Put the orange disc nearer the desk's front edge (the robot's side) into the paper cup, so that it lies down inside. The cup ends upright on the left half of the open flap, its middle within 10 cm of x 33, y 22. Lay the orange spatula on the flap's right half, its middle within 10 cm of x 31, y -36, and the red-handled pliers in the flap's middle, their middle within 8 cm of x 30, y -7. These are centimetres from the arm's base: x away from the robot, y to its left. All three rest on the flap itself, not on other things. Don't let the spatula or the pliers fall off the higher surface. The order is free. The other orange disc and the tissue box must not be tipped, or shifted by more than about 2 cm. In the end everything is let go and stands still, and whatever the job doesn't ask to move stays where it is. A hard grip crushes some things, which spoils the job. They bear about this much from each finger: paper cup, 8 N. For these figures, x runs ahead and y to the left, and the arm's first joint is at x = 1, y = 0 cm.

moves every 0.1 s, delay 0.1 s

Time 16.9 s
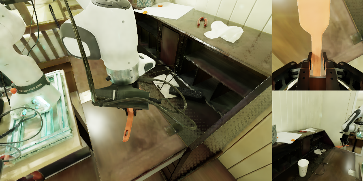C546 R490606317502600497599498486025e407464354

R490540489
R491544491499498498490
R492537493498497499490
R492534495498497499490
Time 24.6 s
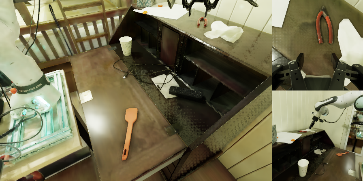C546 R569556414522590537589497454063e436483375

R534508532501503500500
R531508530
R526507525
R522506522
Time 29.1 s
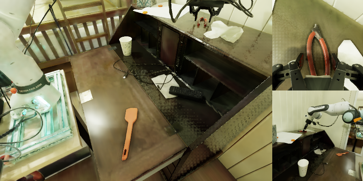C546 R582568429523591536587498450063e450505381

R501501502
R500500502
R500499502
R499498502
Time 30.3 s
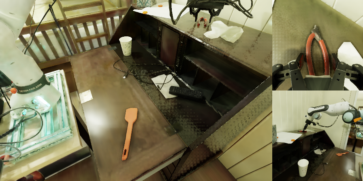C546 R583568429524590537587497451063e450505381

R499500499500500501460
R499500499500500501460
R499501499500500501460
R499501499500500501460
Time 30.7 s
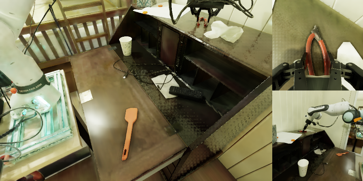C546 R583568429524590537587497451047e450505381

R499501500500500501460
R499501500500500501460
hold
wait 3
R498494499
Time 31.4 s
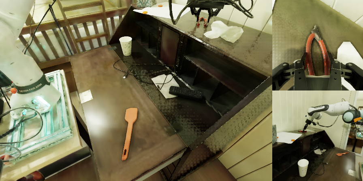C546 R583568429523590537587497451047e450505381

R498487499
R497478498
R498470498
R499474498
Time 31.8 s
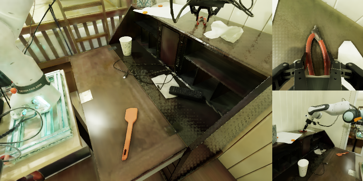C546 R581565429522590538588499452047e449504380

R500481499
R502490499
R502496499
R503498499
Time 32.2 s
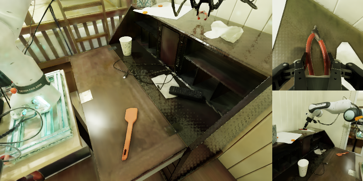C546 R581561429522590538588499453047e448502380

R503498499
R503498499
R503498499
R503498499
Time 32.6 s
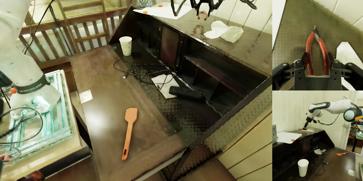C546 R581561429522590538588499452047e448502380

R503498500
R502499500
hold
hold
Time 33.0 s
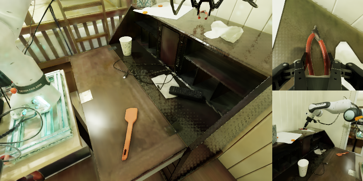C546 R581560428522590537587498451047e448502380

hold
hold
R502501500
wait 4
R486501495
R472500491
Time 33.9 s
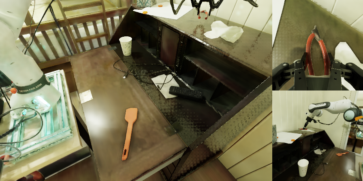C546 R582560428524590537587497451047e447501380

R468500491
R454498488
R445497485
R438498483501497501490
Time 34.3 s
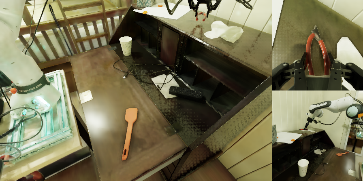C546 R577561426525590536586496449047e442493380

R443498486501497501490
R440500486501500501490
R438503487501504501490
R435505486501506500490
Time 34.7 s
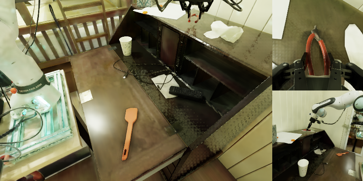C546 R567561421525590535585496447047e434483378

R432507486502512501490
R430507485502516501490
R437505487502515501490
R436507487501517501490
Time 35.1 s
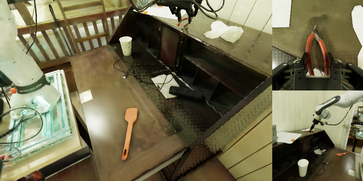C546 R553564417531590531576496435047e421472375

R436508486501520501490
R446507489501516501490
R444508489501518501490
R444509487501520501490
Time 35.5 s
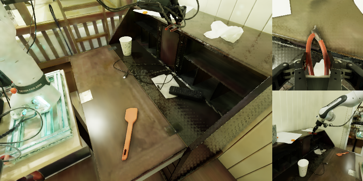C546 R542566413536590525564496423047e412467373

R454506489501515501490
R451508490501517501490
R450509488501520501490
R446512487501523501490
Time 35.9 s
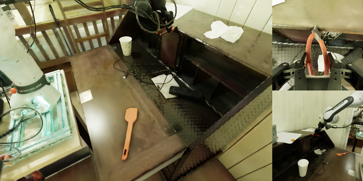C546 R531569409541590516544496410047e404463369

R442515487502525501490
R442515487502526500490
R444514486502526500490
R446514485502526500490
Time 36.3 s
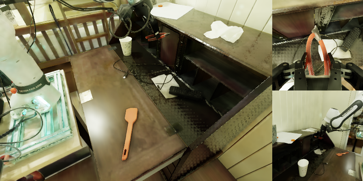C546 R520574405543590506522496402047e398461365

R447513484502527500490
R448514482501527500490
R448515481499527501490
R449515479498528501490
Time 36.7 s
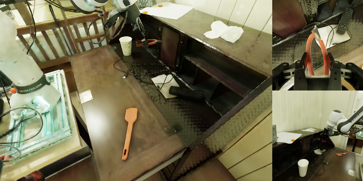C546 R508579402544590496494499400047e392460362

R450515479498528500490
R450515478498528500490
R450516476498528500490
R450517475497528500490
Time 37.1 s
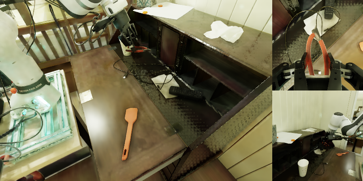C546 R495585399540590485466500406047e387459362

R451518475497527500490
R451520475497527500490
R452521475496526500490
R463515479496519500490
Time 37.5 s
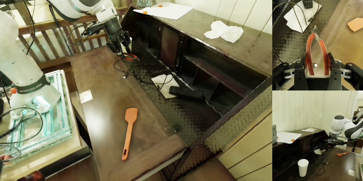C546 R482592394533591475440499420047e384459363

R464517480497519500490
R463519479497520500490
R467518480497518500490
R467525482497518501490
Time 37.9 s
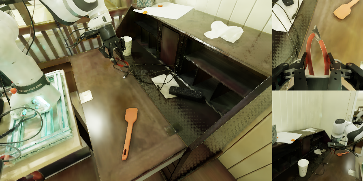C546 R473598391528591468425500433047e384459364

R468531483497518502490
R470534483497518502490
R475540485497512502490
R480545487497507502490
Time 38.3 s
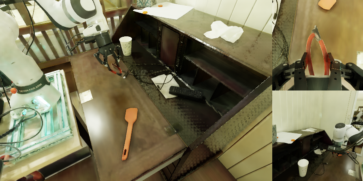C546 R466606388522591464415500448047e388459366

R483548489497503502490
R486541493
R490538496
R495533498
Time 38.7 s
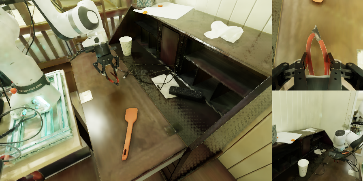C546 R461619385519590460412498452047e400462370

R497529499
R498526498
R498523498
R499516497
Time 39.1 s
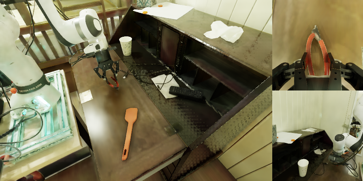C546 R460626385520590460412498452047e407465372

R499513497
R499511497
R499511497
R498512497
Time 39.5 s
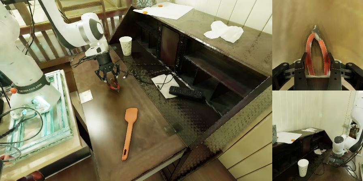C546 R460629385519590460412498452047e412467374

R498512497
R498511497
R498508497
R499505498
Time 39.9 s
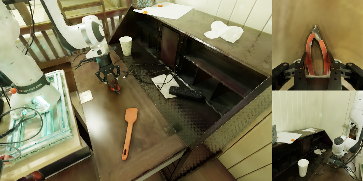C546 R460632385519590460412497452047e415468374

R499503498
R499502498
R498501498
R498501497
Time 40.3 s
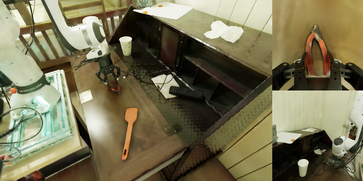C546 R460633385519590460412497452047e416469375

R498501497
R497501497
R497501497
R497501498
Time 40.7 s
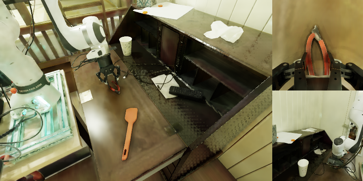C546 R460633385519590460412497452047e416469374

R497501498
R497501498
R497501498
R497501498500500501514
R497501499500500501510
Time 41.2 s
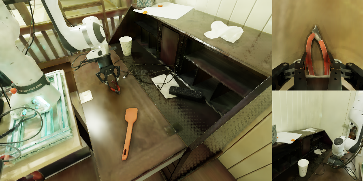C546 R460633384519590460412497452047e416469374

R497491499500500501510
R498482501
R503461509502497500500
R505442515503494500500
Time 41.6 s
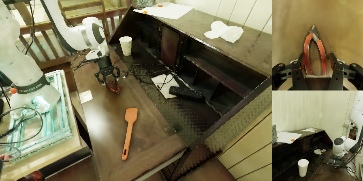C546 R459632384516590460412495453057e412467373

R509429526506487501500
R509423533508482501500
R509429541510478502500
R507438547511476502500
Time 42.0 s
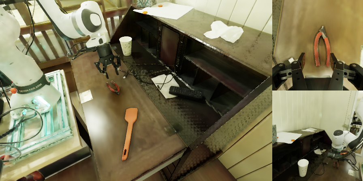C546 R462617391517593467418495444057e399462370

R505451549511477503500
R504462549510478504500
R503473540508482504500
R506478542508482504500
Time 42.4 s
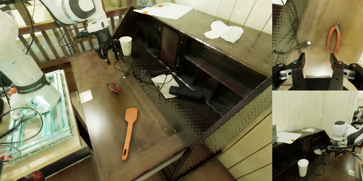C546 R464604404519596481432499427057e386459366

R509480546509482504500
R508483542508484504500
R509485546509484504500
R510488550509482505500
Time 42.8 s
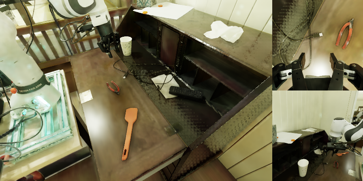C546 R466599414517598491444503417057e385459365

R509491546508484505500
R510493550508484505500
R510495553508483505500
R510496552508484505500
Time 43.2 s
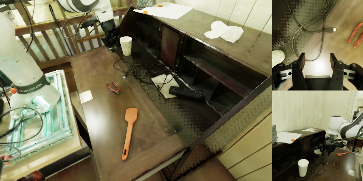C546 R468597425514599501457507410057e388459367

R510498554508484505500
R511499557508484505500
R511500559508483505500
R511503558507486504500
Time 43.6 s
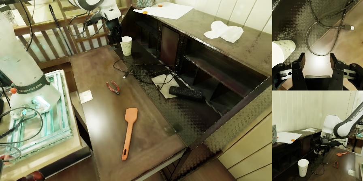C546 R470597438509599510471512405057e394461371

R509504553505489503500
R506505548504492503500
R504503543503493503500
R501501537503495503500
